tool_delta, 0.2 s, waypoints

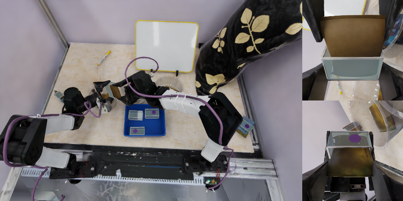R -155 687 434, -69 52 51, 24 82 -51, 68. L -198 717 461, 82 12 56, 23 83 -51, 74. Camera 864, 0 87 49, 100 0 0

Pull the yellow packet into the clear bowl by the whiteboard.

R499500473498499500497 L484500496500494499459
